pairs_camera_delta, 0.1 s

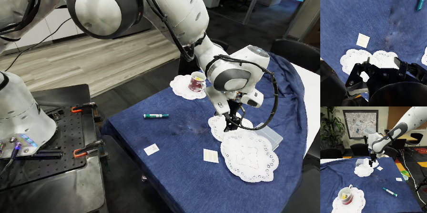R 268 74 745, -8 70 71, -22 -71 67, 88. Camera 677, 9 -69 -72

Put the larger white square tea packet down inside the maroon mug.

position x=-4 y=+47 z=-25 rotation rx=-0.1 ry=+5.6 rz=+6.9
